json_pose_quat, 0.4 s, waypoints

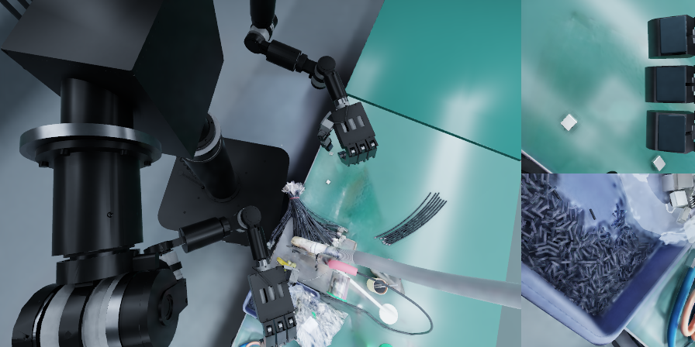R 339 -440 37, -9 -8 -99, 20 98 -9, 110, tips -113 -43 143, -156 -167 131, -131 -189 131, -105 -208 123. L 453 88 103, 0 12 -99, 92 -38 -5, 31, tips -112 68 129, -100 102 127, -78 123 128, -54 140 120. Base. Camera 254 -315 920, -6 31 -95, 98 20 0
{"right": {"position": [0.339, -0.440, 0.037], "rotation": [0.041, -0.101, -0.993, 0.044], "gripper": 0.110, "thumb": [-0.113, -0.043, 0.143], "index": [-0.156, -0.167, 0.131], "middle": [-0.131, -0.189, 0.131], "ring": [-0.105, -0.208, 0.123]}, "left": {"position": [0.453, 0.088, 0.103], "rotation": [0.052, -0.829, -0.556, -0.033], "gripper": 0.031, "thumb": [-0.112, 0.068, 0.129], "index": [-0.100, 0.102, 0.127], "middle": [-0.078, 0.123, 0.128], "ring": [-0.054, 0.140, 0.120]}, "base": [0.000, 0.000, 0.000]}

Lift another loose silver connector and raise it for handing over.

{"right": {"position": [0.338, -0.439, 0.035], "index": [-0.155, -0.167, 0.131], "ring": [-0.104, -0.208, 0.124]}, "left": {"rotation": [0.053, -0.829, -0.556, -0.033], "gripper": 0.030, "middle": [-0.078, 0.122, 0.128]}, "base": [0.000, 0.000, -0.001]}
